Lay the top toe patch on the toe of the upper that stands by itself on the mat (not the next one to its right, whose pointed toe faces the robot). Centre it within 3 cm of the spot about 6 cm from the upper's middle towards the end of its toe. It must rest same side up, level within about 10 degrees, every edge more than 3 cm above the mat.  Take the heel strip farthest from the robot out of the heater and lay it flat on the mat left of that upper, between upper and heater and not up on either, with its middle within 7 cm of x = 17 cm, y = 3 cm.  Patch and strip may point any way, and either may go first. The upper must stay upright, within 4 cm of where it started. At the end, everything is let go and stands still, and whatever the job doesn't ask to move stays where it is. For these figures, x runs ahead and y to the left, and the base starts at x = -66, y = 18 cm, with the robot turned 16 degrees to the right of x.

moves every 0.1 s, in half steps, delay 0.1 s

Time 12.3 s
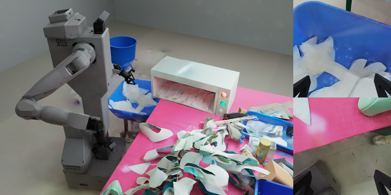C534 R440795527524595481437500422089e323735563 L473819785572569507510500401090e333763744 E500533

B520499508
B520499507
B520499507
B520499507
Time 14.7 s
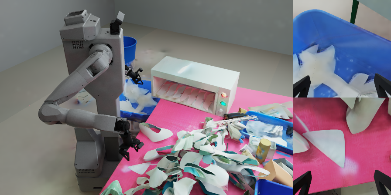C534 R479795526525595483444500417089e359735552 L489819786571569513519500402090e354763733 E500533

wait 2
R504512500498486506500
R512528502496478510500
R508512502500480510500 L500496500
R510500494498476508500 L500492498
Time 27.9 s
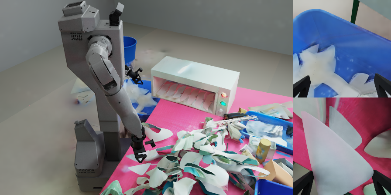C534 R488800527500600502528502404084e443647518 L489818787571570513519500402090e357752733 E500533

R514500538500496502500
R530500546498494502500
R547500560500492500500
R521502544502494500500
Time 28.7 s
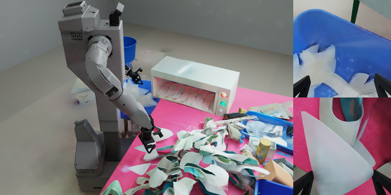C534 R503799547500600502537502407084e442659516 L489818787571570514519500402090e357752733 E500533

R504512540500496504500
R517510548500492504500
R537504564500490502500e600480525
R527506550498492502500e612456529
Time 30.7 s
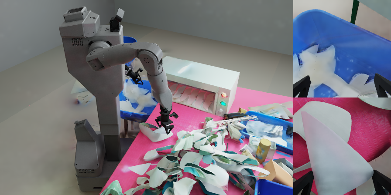C534 R531800590499600501555501416084e504644560 L490818787571569514519500402090e355759733 E500533

R530498532498492500500e539486578
R526498526498494498500e531488570
R518502518e514498534
R510504508
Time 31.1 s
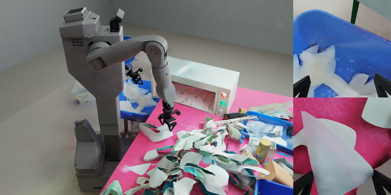C534 R536799596500600500558500418084e512641575 L490818787571569514519500402090e355760733 E500533

R510504508500498500500
R512502510
R510502510
R506502506e506500518
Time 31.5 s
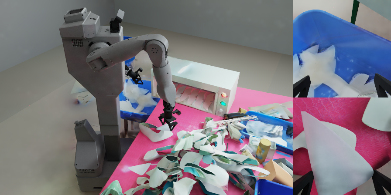C534 R537799597500600500558500419084e513641579 L489818787571569514519500402090e355761733 E500533

R504502502
hold
hold
hold
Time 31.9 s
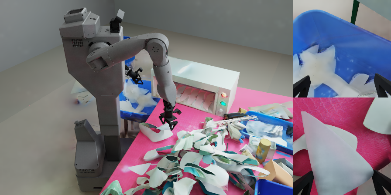C534 R538799598500600500559500419084e514640581 L489818787571569514519500402090e354761733 E500533

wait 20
R488524506
R480540510
R482538510 L502506500
R482538508e494542480 L500510498
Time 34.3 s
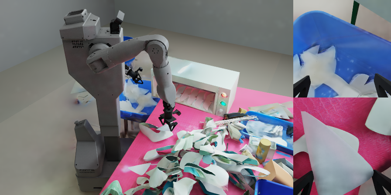C534 R538802598501600500559499419084e514642581 L489817787571569514519500402090e354762733 E500533

R488536506e492542476
R484536506
R486526500
R494522502
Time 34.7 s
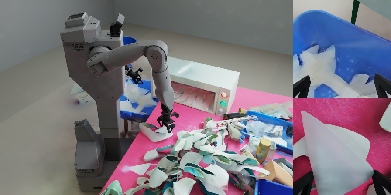C534 R534808600500600500558500418084e513649578 L490819787571569514519500402090e353768733 E500533

R498518504 L498496500
R498520508e496526484 L500496500
R498520504e494526480
R496522500
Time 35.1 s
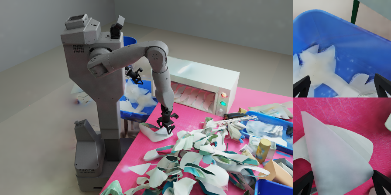C534 R534811600500600500558500419084e514651581 L489819787571569514519500402090e353770733 E500533

R496522498
R496516500
R496510500
R498504502
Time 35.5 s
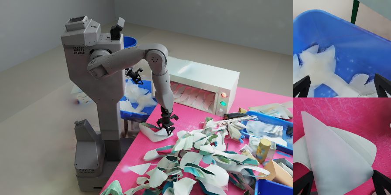C534 R534813600500600500558500419084e513654579 L489819787571569514519500402090e353772733 E500533

R498502504
R498502502
R498502502
R498502502
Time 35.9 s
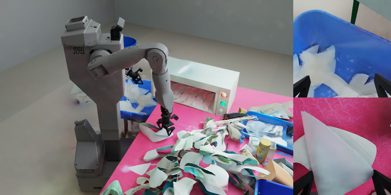C534 R534814600500600500559499419084e514654581 L489818787571569514519500402090e353772733 E500533

hold
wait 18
R500504500500500500514
R500504500500500500507
R500504500500500500505e504500512
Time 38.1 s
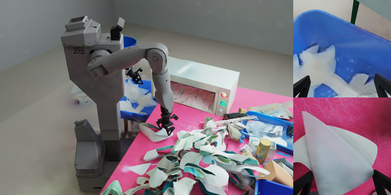C534 R534814600500600500558500419087e514654581 L489818787571569514519500402089e353772733 E500533

hold
hold
hold
R500494498
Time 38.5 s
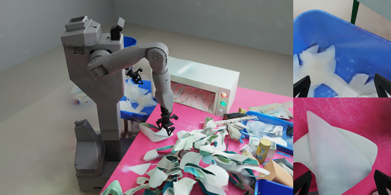C534 R534813600500600500559500419089e514653582 L489818787571569514519500402089e353772733 E500533

R500482500
R500460500e468476458
R502444500e455466444
R504426498
R506414494
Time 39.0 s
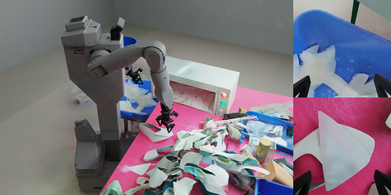C534 R533805601499600500558501419089e509648577 L489818787571569514519500402089e353772733 E500533

R508442500e460462472
R508476504e478492474
R498504500
R492508492
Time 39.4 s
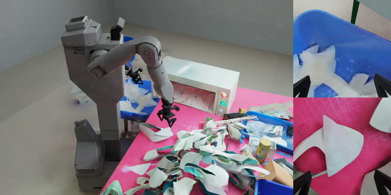C534 R535795601501600501559500419089e502641572 L489818787571569514519500402089e353772733 E500533

R496506498
hold
hold
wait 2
R524502518504496496480
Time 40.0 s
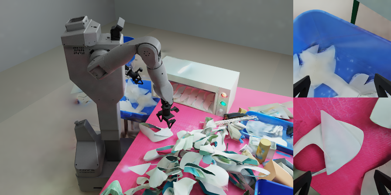C534 R534796600500600500558500419089e502642572 L489818787571569514519500402089e353772733 E500533

R548500538510492490480
R560500547514490488489e502528478
R560502541514492488500e502532472
R556504540514494488500
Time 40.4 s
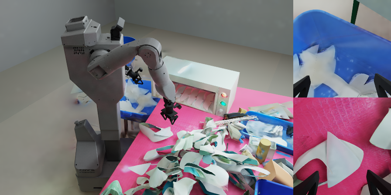C534 R543795608506600507563501423068e503644571 L489818787571569514519500402089e353772733 E500533

R554506536512494488500
R558504545514492488500
R560502547516492488500
R558504541514492488500
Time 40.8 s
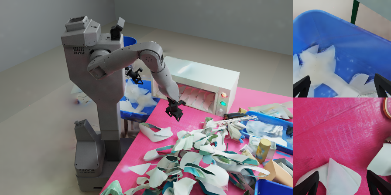C534 R552795616513598516567503426068e505648569 L489818787571569514519500402089e353772733 E500533

R558504541512492488500
R560506543512492488500
R558506543512492488500
R558508543512492490500e528520536
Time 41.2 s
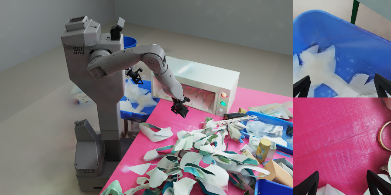C534 R565795626522594527572503430068e509653572 L489818787571569514519500402089e353772733 E500533

R556512543512492490500e535508564
R560510545510490488500
R558512549510490488500
R561512553510490488500e537500644
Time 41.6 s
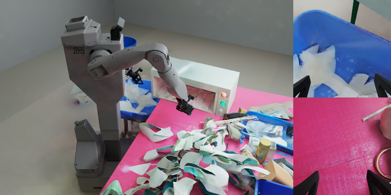C534 R576796634527589536575504434068e514655583 L489818787571569514519500402089e353773733 E500533

R571512561512488486500e525528604
R581516567514488484500e519546590 L500506500
R575522559512490486500 L500512498
R558528549508490490500 L500510500
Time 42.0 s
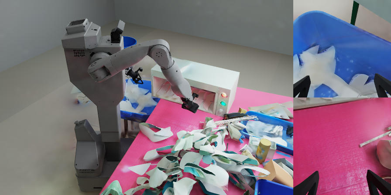C534 R588797644532583545579503439068e519657602 L489818787571569514519500402089e352778734 E500533

R556530547508490490500e507558602
R556524551508492488500 L500496498
R542522532504494490500e500550536 L500494498
R536520538508492492500 L500496498
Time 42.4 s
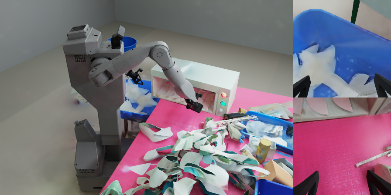C534 R598801652535579550582501442068e520666616 L489819787571569514519499402089e352787735 E500533

R528516516506496496500 L498494500
R532518510504498496500 L500492500
R532512520506498494500 L500492498
R530512522506496494500e500544484 L502492500
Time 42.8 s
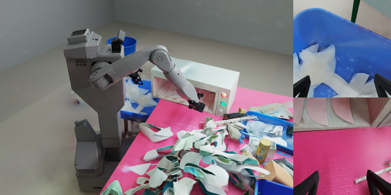C534 R603803657535576555584501445068e520673617 L489819787570570514520500402089e352795736 E500533

R524512516504496496500e500540486 L500496498
R520512506 L502496500
R518510504502500498500 L500496498
R514508508504498498500 L500494500
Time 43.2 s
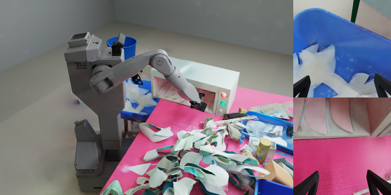C534 R607804661536573558585500447068e520679616 L489820787571570513519499402089e352800738 E500533

R516506508 L500494500e484500548
R516506510502498496500
R514504510 L494502502
R508504506 Le490498526
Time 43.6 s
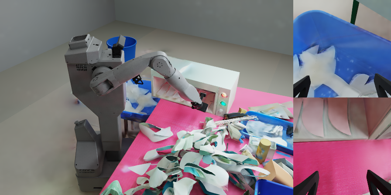C534 R610805661536572559585500447068e520682617 L490818787571569514519500402089e351801743 E500533

R504502502 Le492494524
hold
hold
hold
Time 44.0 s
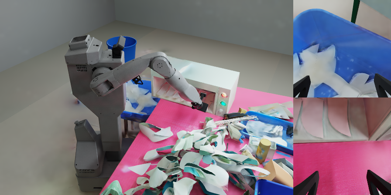C534 R610806662537572559585500448068e520683617 L489819787570570514519500402089e350801745 E500533

hold
hold
hold
hold
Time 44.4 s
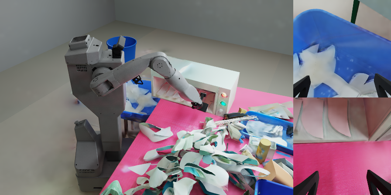C534 R610805662537572559585500448068e520684617 L489818787570570514520499402089e349801746 E500533

hold
R504524512498502498500
R508526512500500500500
R508542520500500500500 L500506500e483506574
R508538512 L500510502
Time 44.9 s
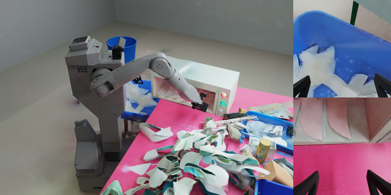C534 R611807664537572559585499448068e520686618 L489818787571569514520499402089e348801751 E500533

R512544522 L500508498
R514532518
R516536530
R510528518
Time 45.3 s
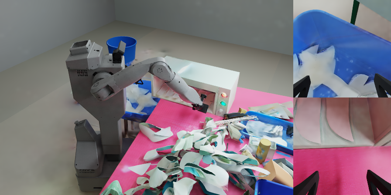C534 R613813668537572559585499447068e520694618 L489819787571569514520499402089e347803759 E500533

R504520506
R502510500 L500496498
R502504498 L498492500
R502502498 L498492498
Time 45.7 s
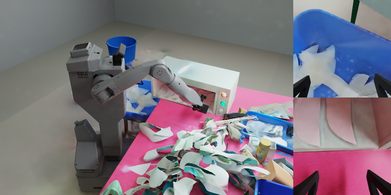C534 R614815670537572559585499448068e521698619 L490819787571569513519499402089e346804764 E500533

L500494500
hold
hold
hold
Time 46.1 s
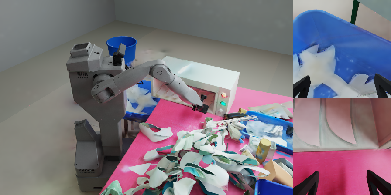C534 R614815670537572559585499448068e521698619 L489818787571569514519499402089e346803765 E500533

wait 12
R500504500
R500504500
hold
hold
hold
B505501505
B508500510
B511500515
B513500517
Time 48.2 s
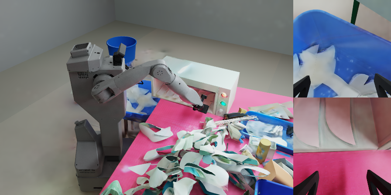C534 R615815671537572559585499448068e522698620 L489818787571569514520499402089e346802765 E500533

B514500518
B514500518
B514500518
B514500518
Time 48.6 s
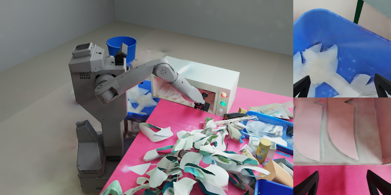C534 R618815678534572561587499451068e527698623 L488818789570569517524499403089e346802762 E500533

B514500518
B514500518
B514500518
B514500517
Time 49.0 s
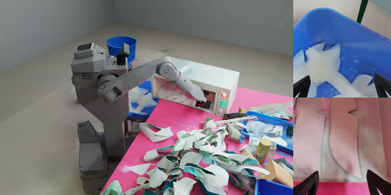C534 R621815685532572562589499455068e532698627 L487818791569569519527499404089e346802759 E500533

B514500517
B514500518
B513500518
B513500518
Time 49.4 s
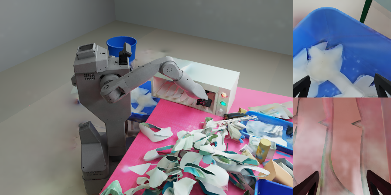C534 R624815692530572563591499458068e537698630 L486818793569569522531499405089e346802756 E500533

B513500518
B514500518
B511500512
B508500507
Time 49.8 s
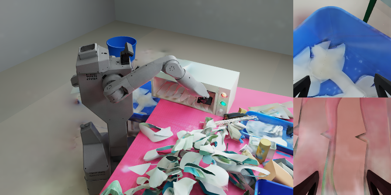C534 R626815699527572564592499461068e541698634 L485818795568569524534499406089e346802753 E500533

hold
hold
hold
hold
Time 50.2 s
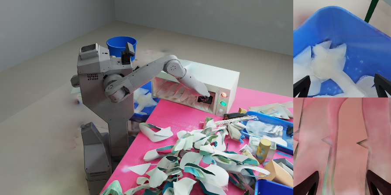C534 R627815701527572564593499462068e543698636 L484818796567569525535499406089e346802751 E500533

hold
R506508501500506500500 L500502500506500487500
R512512502500512500500 L502502500510500473500
R512514502502514500500e507522471 L498508500511498467500
R513516496502516500500e504528460 L494514499509496469500e505552379
R507514493502510500500 L493510503505496479500e514552409
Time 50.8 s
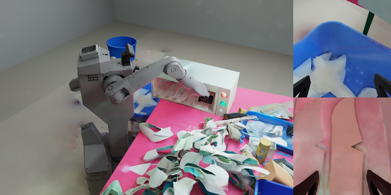C534 R629815703532571563590498456068e543700633 L486816796578556528534501406089e345806740 E500533

R505518495502510502500 L496510501506498477500
R507518497500512502500e503530470 L502504502509500471500
R506512501500510502500e505532458 L498510502507500481500e528554423
R500510498 L496518501503498494500e531552442
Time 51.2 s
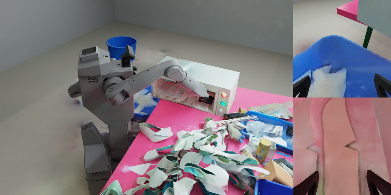C534 R631817702537571559586498448068e544703628 L486815796587539532534500406089e346811725 E500533

R504512485 L499508504499496496500
R499510494
R496506499
R498506502
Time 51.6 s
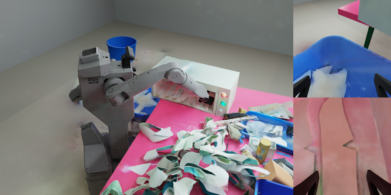C534 R632818702538571559584500446068e544706624 L485817796587536533535500406089e350817717 E500533

R498506502
R498506502 L500504500
R498504500 L500504502
L500504502
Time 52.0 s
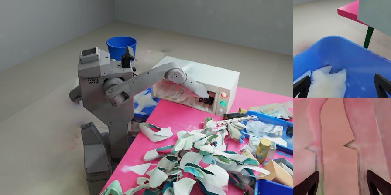C534 R632818702538571559585500447068e544706625 L485817796587536532535500406089e350817718 E500533

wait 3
R500508500
R498514500
R498512502
R495512505
R495516503
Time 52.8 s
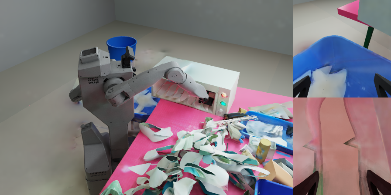C534 R631819702538571559585499447068e544706627 L485817796587536532535500406089e350817718 E500533

R498514502
R498512502 L500504498
R500512500 L500504498
R500514500
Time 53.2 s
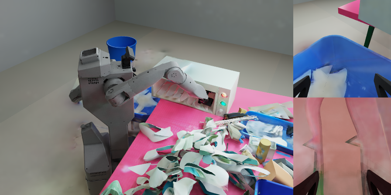C534 R631821702538571559585499447068e544706628 L485817796587537533535500406089e350818718 E500533

R500514502
R500516500
R500516500
R500514500
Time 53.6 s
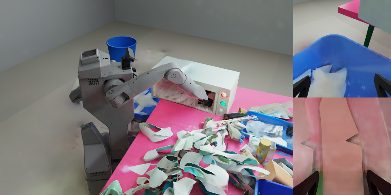C534 R631823702538571560585500447068e544708628 L485818796587537532535500406089e350820718 E500533

R500518500
R500500500
R500500500500500500500
hold
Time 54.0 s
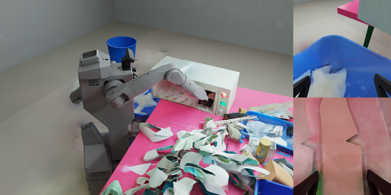C534 R631823702537570560585500447068e543709628 L485818796587537532535500406089e350823719 E500533

R500504498
R500508498
R500512498
R500512500
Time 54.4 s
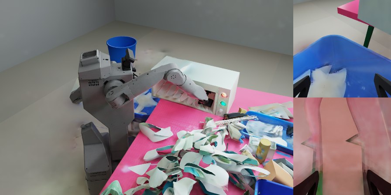C534 R631823702537570560585500447068e543709628 L485818796587537532535500406089e350823719 E500533

R500512498
R498512498
R498512498
R500510498
R500510498
R500510498
R498512498
R498512498500500502500
R498514498501500504500
R498514498
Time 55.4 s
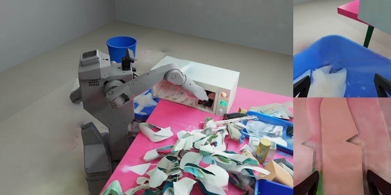C534 R631823702537570561585501448068e544710627 L485817796587537532535500406089e350823719 E500533

R500512498
R500512498
R500510498
R500510498
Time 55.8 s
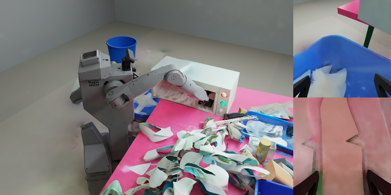C534 R631823702536570562585503448068e544711627 L485817796587537532535500406089e350824720 E500533

R498512498
R498512498
R500510498
R500512498499502504500
R498514498501502506500
R498512498
R498512498
R498512498
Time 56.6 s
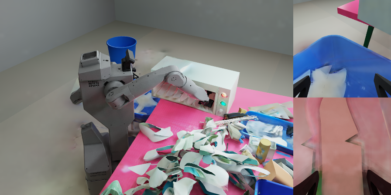C534 R631823702535570563585505447068e544712625 L485818796587537532535500406089e350825720 E500533

R498512500
R498512500
R498512500
R498512500
R496512499
R496512499
R498512500498500500500
R498512500
R498512502
R496512501
R496512501
R496512501
R496512501
R496512501
R496512501
R496512501
R496512501
R496512501
R496512499498500500500
R496512501498500500495
R496512501498500500495
R496512499498500500494
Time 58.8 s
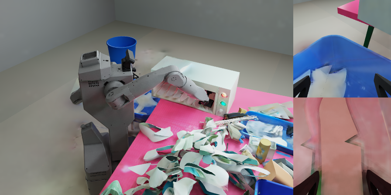C534 R631823702535570563585504447065e544712625 L485818796587537532535500406089e350825720 E500533

R498512500498500500494
R498512498496500499494
R498512498496502499494
R498512498496502499495
